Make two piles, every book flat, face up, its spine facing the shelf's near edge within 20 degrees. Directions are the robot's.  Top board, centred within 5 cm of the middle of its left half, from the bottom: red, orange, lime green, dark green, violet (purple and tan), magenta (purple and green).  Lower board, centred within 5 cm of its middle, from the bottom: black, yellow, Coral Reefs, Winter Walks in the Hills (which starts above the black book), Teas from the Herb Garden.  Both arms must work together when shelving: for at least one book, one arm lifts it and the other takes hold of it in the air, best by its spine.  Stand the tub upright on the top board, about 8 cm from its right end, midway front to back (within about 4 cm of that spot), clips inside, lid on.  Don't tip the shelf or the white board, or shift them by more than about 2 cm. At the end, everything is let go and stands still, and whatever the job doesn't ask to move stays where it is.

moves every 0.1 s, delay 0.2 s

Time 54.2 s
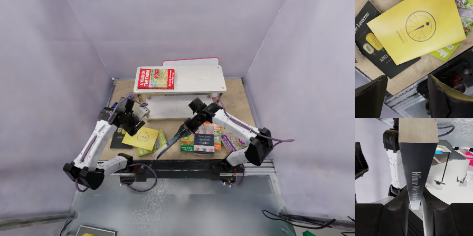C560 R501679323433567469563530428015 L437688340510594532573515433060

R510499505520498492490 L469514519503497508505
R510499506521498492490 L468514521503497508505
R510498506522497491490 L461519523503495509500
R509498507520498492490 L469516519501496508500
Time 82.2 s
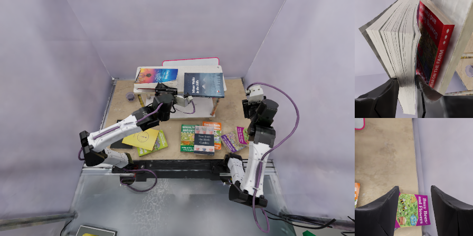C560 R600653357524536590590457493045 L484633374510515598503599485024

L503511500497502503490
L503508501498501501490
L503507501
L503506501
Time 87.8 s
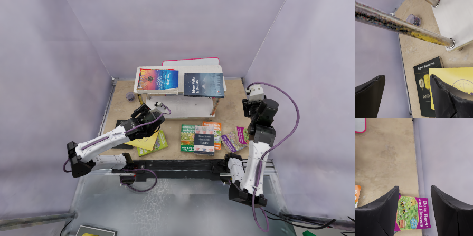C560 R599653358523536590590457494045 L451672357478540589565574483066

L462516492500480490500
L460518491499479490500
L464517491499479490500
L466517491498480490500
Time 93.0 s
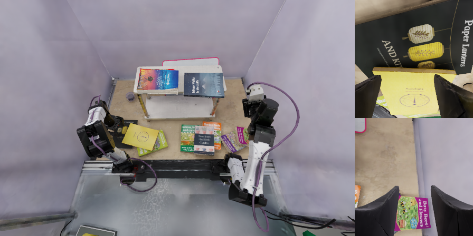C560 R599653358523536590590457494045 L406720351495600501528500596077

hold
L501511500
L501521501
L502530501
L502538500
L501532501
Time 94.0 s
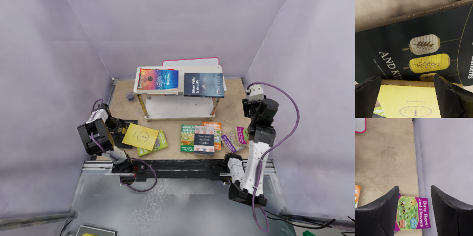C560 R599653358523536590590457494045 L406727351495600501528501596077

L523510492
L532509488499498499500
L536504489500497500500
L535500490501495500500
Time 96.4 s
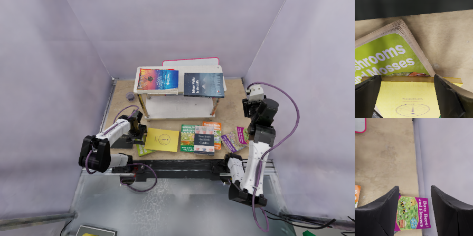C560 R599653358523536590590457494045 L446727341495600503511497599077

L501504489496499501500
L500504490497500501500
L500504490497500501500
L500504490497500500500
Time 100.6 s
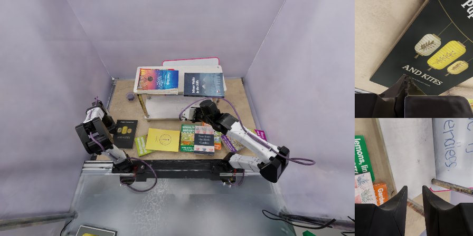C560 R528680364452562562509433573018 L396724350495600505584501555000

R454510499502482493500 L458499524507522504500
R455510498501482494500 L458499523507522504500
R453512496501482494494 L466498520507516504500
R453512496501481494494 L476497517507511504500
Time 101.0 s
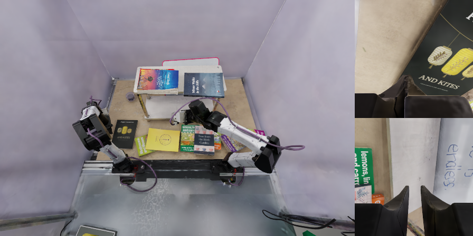C560 R515684364448566555491433573016 L388725352497600508592500538000

R453512495501482494500 L483496515507506503500
R452514494501481494500 L485495515507504503500
R452515493501481493500 L485495515506502503500
R454516493501481493500 L485495515506501503500
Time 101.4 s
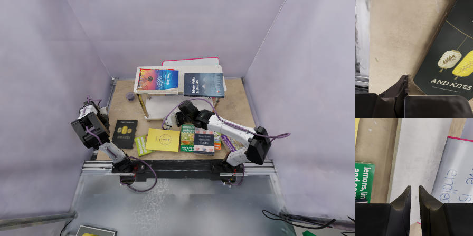C560 R503689364445570546474434571010 L385726353498600509596499528000

R454517492501481493500 L486496513506500503500
R454518491501481493500 L491499509504500502500
R455518491501481493500 L496500504
R455520490501480493491
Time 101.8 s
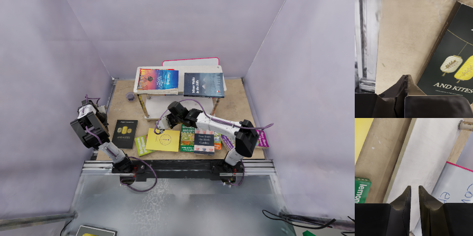C560 R488695364444574536456436563010 L381724357496599514596500527000

R456522489501480492491
R458523487500480492500
R458525486500480491500
R460528484500480491500
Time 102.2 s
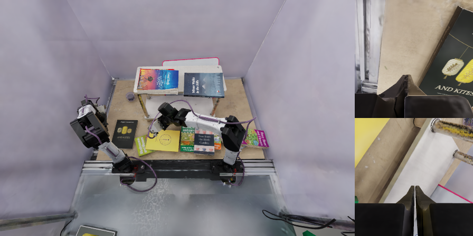C560 R474700364443577529443437553000 L381725357496599515596500527000

R463529483500480490500
R464531482499479490500
R464532481499479489500
R466531481499480490500
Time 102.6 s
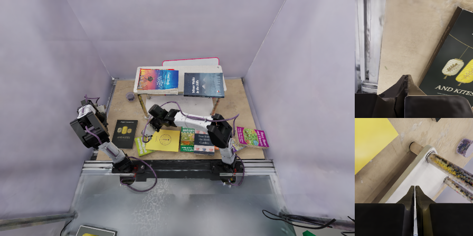C560 R462706363443579522432439542000 L381725357496599515596500527000

R467533479500479490500
R470535478500479489500
R472534478500480490500
R482528480499484491500
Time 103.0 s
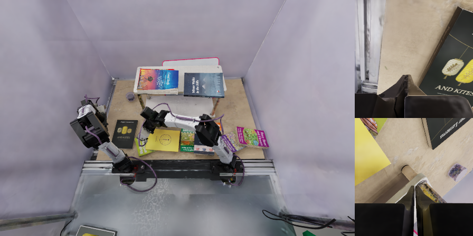C560 R448714361445582514422443526000 L381725357496599515596500527000

R488525481498486492500
R491522481498488492500
R489519483498489493500
R491521482498490493500
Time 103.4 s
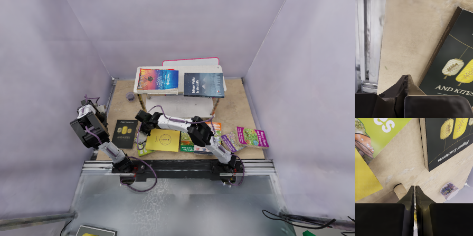C560 R442720359447584510417446515000 L381725357496599515596500527000

R495522481497490493500
R498521482497491493500
R498518483497492494500
R497517483497493494500
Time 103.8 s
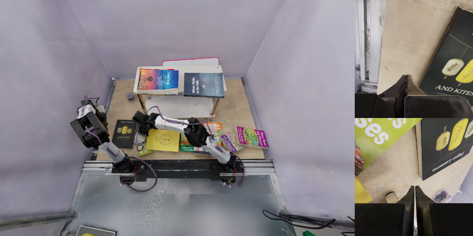C560 R438722358448585508415447508000 L381725357496599515596500527000

R497517483497493494500
R498517483497494494500
R502516483496495494500
R504514484496496494500
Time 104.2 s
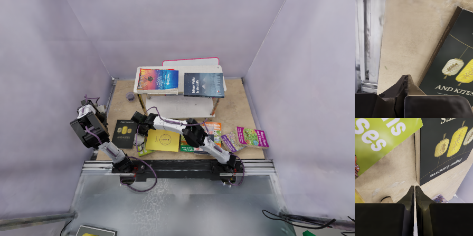C560 R435724358448585506415448504000 L381725357496599515596500527000

R505512485496497495500
R504511486496497495500
R504511486496497495500
R504511486496497495500
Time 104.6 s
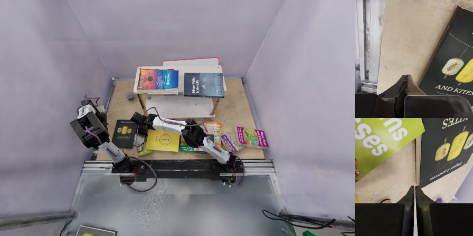C560 R435725357449586506414449502000 L381725357496599515596500527000

R504511487496497496500
R504509490497498497500
R503505495
R503503499
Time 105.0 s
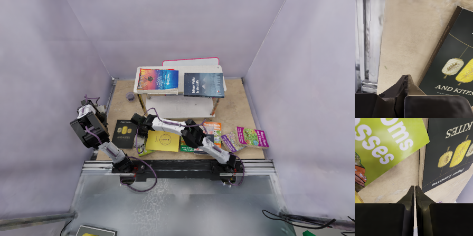C560 R435727354451587503413451501000 L381725357496599515596500527000

R503503501
R502503501
R502503501
R502502501
R502501501
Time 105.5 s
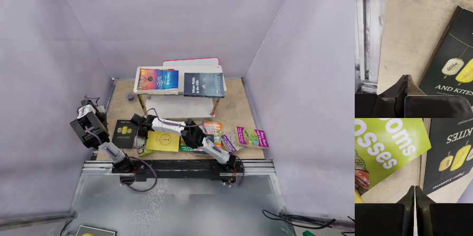C560 R435727353452588501412452501000 L381725357496599515596500527000

hold
R499497502
R498496503
R498496502
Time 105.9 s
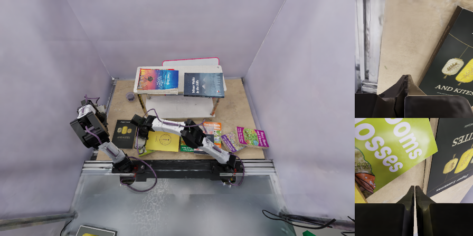C560 R436729353453588501412453502000 L381725357496599515596500527000

R498496502
R498496501
R498496502
R498496501
R498496501
R498496501
R497505501 L500507500
R495513502500501501500 L501513501
R496513501 L501514501
R497520501 L501518500
R498526500 L502521498
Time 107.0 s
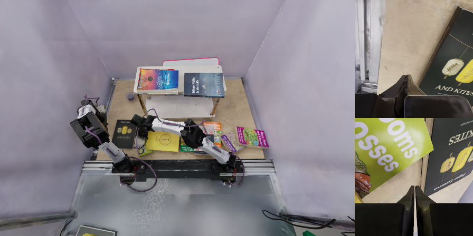C560 R435728354451587502413451501000 L380725358495599515596501527000

R499531499499502497500 L504523497499501499500
R501530499499502496500 L504521497
R502523499499502497500 L504519498
R502516499499502498500 L504518498
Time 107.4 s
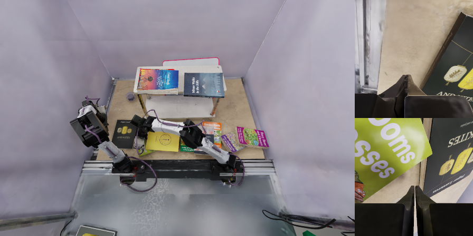C560 R434731354450587502413450501000 L380728358495599515596501527000

R501511499 L504519498
R502512499499502498500 L505520497
R504513498499502497500 L505519497
R504512498499502497500 L505516497
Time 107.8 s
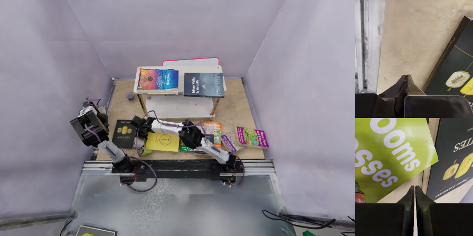C560 R433733354450587502413450501000 L380731358495599516596501527000

R504512498499502497500 L505513497
R504511498499502497500 L505511497
R503509498 L506511496
R502505499 L506511496
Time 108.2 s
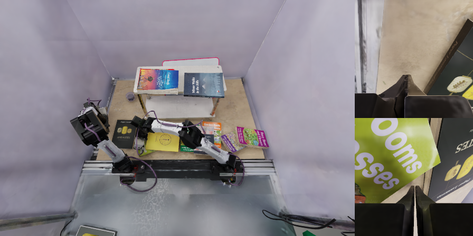C560 R434734354451587502413451502000 L380732359495599516596501527000

L506509496
L504506499
L502502501
hold
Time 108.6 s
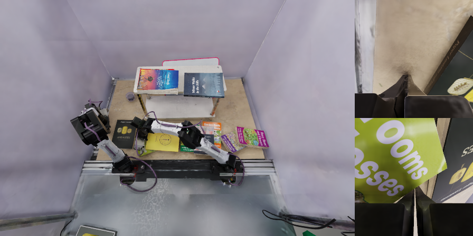C560 R434735354452588502412452503000 L381735357496599514596500526000

hold
R499500499 L504497501
R496500499 L507493501
R489500500 L514493501
R483500500 L521493500
R487501500 L519493499
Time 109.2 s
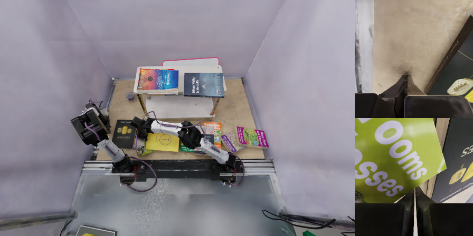C560 R433735354452588502412452503000 L382735357495599514597501526000

R496503499 L513493498
R503504498 L514493495500498495500
R503505498 L519493492499498492500
R503506498 L525493490498499489500
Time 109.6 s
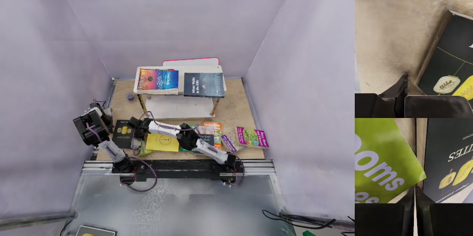C560 R429736355451587503413451503000 L386735358496599513597501524000

R503506498 L525493490497499490500
R503507498 L525493489497499490500
R503506498 L527493488497499489500
R503506498 L529493487496499487500
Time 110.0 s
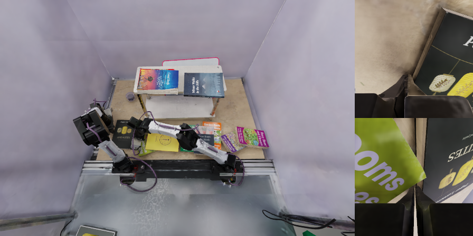C560 R429736355451587503413451503000 L388735357499599513597498525000

R503507498 L532493486496499486500
R503506498 L535493485495499485500
R503506498 L537493484495499484500
R503506498 L540493483495499483500
R503506498 L539493483495499483500
R503507498 L539493483495499483500
R503506498 L539493484495499483500
R503506498 L539493484495499483500
R503506498 L539493484495499483500
R503507498 L539493484495499483500
R503507498 L539493484495499483500
R503507498 L539493484495499483500
R503505498499499499514 L539493484495499483500
R503504498499499499511 L539493484495499483500
R503504498499499499510 L539493484495499483500
R500505496 L540493484495499482500
R503504496498498502509 L540494484495499482500
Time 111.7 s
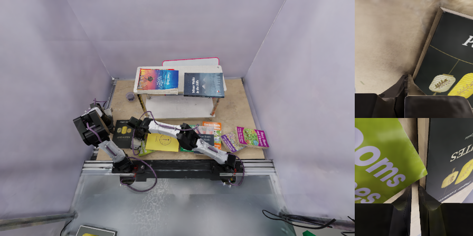C560 R429735355452588504412452504008 L388735357498599513597498525000

R505504496498498505509 L539493485495499483500
R507503496498498507515 L539494485495499483500
R507503496498498508511 L537493486496499483500
R506502496498497509520 L534494488497499485500
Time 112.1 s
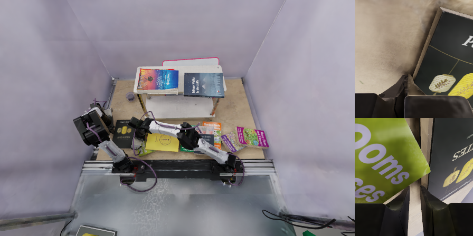C560 R431735355451587505413450504015 L389735356499599512597498525000

R505501496497497510516 L533493489497499485500
R505500495496496509524 L533494489497499485500
R504500493496496509516 L533493489497499485500
R505500492496495508525 L532493489497499486500
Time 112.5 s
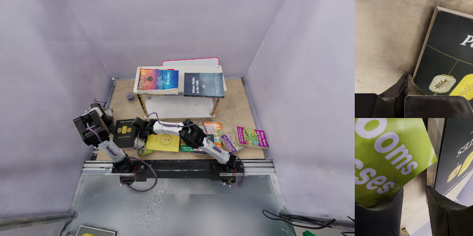C560 R433733356442581508419442504036 L389735356500599511597497525000

R503500489496494508517 L532493489498499486500
R503500488496494508525 L531493490498499486500
R502502486496493507516 L531493490498499486500
R502501486496493507524 L531493491498499486500
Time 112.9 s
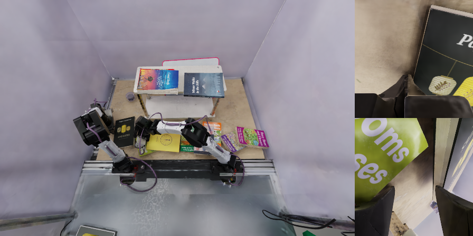C560 R434730358435575510425434505061 L389735356500599511597497525000

R502503484496492506516 L530493491498499486500
R494494483498490511512 L529493492498499487500
R486487481500489515500 L527493493499499488500
R479478480501488520500 L525493494499499489500
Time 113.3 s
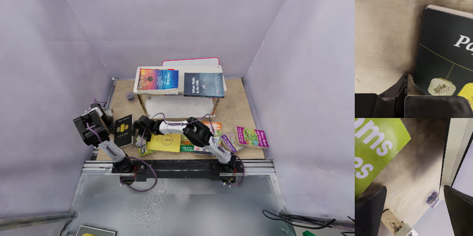C560 R433726358427568510432427505084 L390735356501599511597497525000

R471468480503487524500 L522493495500499490500
R467462480504487527500 L521493495500499491500
R467457481504488529500 L521493495500499491500
R467450484505490530500 L520493495499499491500
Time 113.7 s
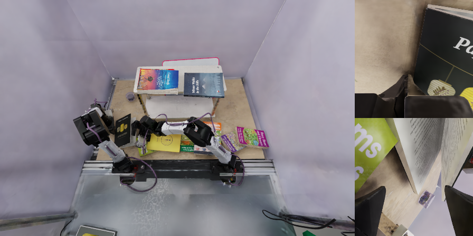C560 R431724357420559508441420502085 L390735355502599510597495525000

R470444491505493531500 L519493495499499492500
R476449495505494526500 L518493495499499492500
R478450496505495527500 L516493495500499493500
R477446495505495528500 L514494495500499494500
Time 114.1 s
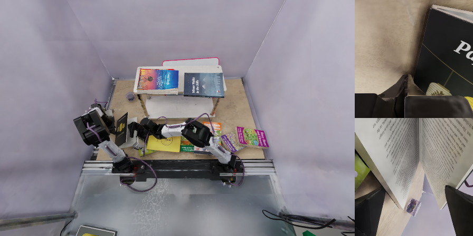C560 R424720354410544504456410498086 L392735355505599510596493525000

R480448495505495526500 L509496496500500496500
R481449495505496525500 L504498498
R483449495505496524500
R483449495505496524500 L498502500
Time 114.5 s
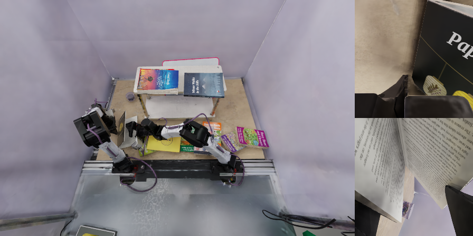C560 R421717354406534504466406497086 L396733354510599511596487526000

R485448494505496522500 L497502500
R486448494505496520500 L497502500
R488448493506495518500 L497502500
R488448493506495517500 L497502500
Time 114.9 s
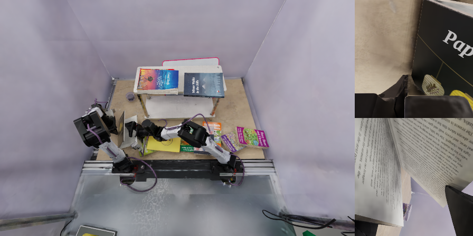C560 R419717354404527504473404498086 L396733354511599511596487526000

R488449493506495516500 L497502500
R488450495505496514500 L495501501
R488453497503497511500 L494501502500500503500
R489456499501499508494 L492501503500500504500
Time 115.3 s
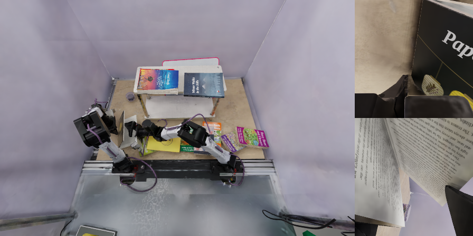C560 R419716354403525504475403498086 L396733354511599511596487526000

R492463501499500504494 L490501504501500504500
R495471504498501501492 L489501504501500505500
R497474506497502498500 L487501505501500506500
R498475505 L487501505501500506500
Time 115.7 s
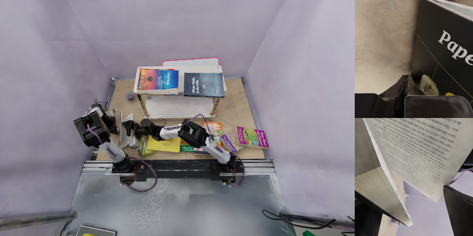C560 R416711353403523502477403499080 L396733354511599511596487526000

R499474505 L488501505501500506500
R500474504501502503500 L488501504501500505500
R500473504501502503500 L488501504501500505500
R500471505502502504500 L489501504501500505500
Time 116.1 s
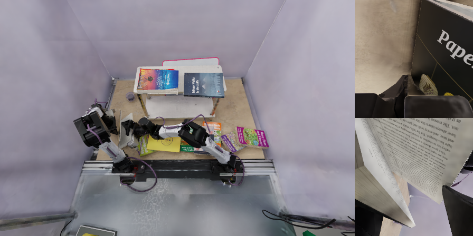C560 R416712354404526502474404501078 L396733354511599510596487526000

R500471505502502504500 L489501504501500505500
R500471505502502505500 L489501504501500505500
R499471504502502505500 L490501504501500504500
R499473505502502506500 L492500503501500503500
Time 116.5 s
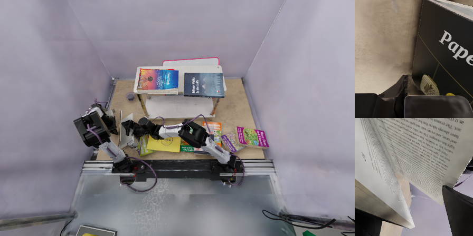C560 R416712353404528502472404502078 L396733354510599510596488526000

R499479504502501505500 L494500503
R499489504502501503500 L496500502
R500500503 L498500502
R500503503 L499499502
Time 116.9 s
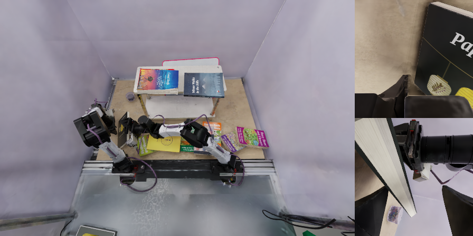C560 R416705354403524502476403502078 L394733354507599511596491526000

R500503502 L499498502
R500503502 L499498502
R500504502 L499498502
R500505501 L500498502
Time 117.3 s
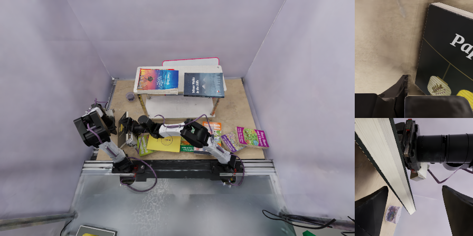C560 R415704354403523503477403501078 L394733355507599511596491525000

R500506501
R500507501
R500507501
R500507501
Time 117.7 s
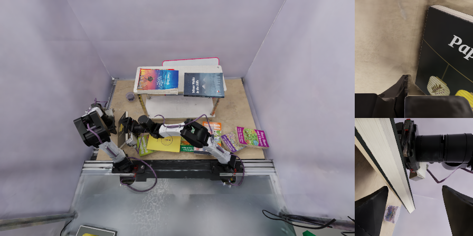C560 R415703354402522503478402501078 L393733355506599511596491525000

R500507501
R500507500
R500507500
R500507500
R500506500 L491495501500499502500
R500506500 L482490503501499504500
R502510500499500492494 L473485505502499506500
R504514500499500485494 L468485502501500507500
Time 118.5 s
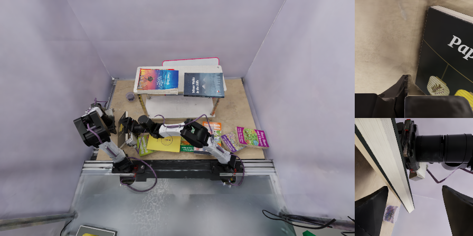C560 R415703354402522503478402500078 L393732356506599512596491525000

R506518499498500478489 L467485500500500507500
R508520499498500475493 L469487498499501507500
R510519498498500478495 L477492497498501505500
R512522496498500477493 L487496495498501503500
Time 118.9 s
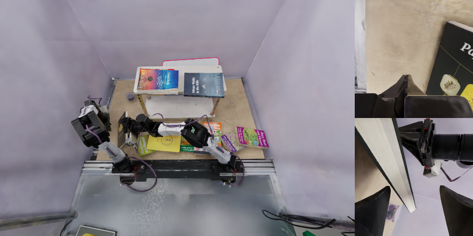C560 R415704355405531503469405500068 L384727359499599516596496526000

R514527495497500474493 L494500494497500502500
R514528494497500471488 L497502493
R514529493497500470493 L497502494
R514531491496499475495 L497502495
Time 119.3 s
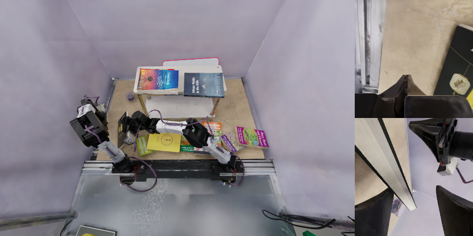C560 R416705356412546505454411500059 L380725359497599516597499525000

R515534489496499480500 L498502495
R518536489496499485482 L498502496
R517534488496499489482 L499502496
R516531488496498492469 L499502497
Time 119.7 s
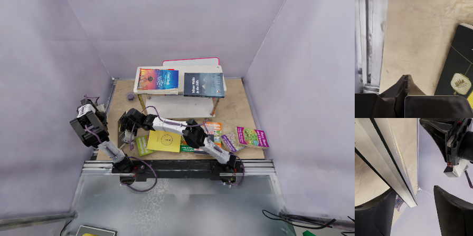C560 R416705357419559506441419500051 L380725359496599516597500526000

R516528488496498495481 L500501497
R514517489497498498469 L501501498
R512505491497498501480 L502501499
R512500491496499499483 L502501499
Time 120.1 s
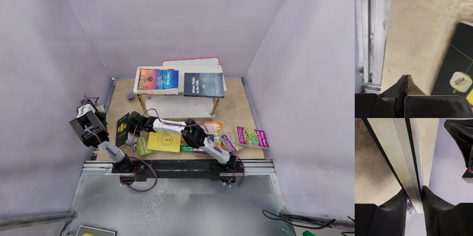C560 R419715357423564506436423501019 L379725358495599515597501526000

R513502491495499497485
R512500489494499497485
R512500490494499497485
R512500489494499496490
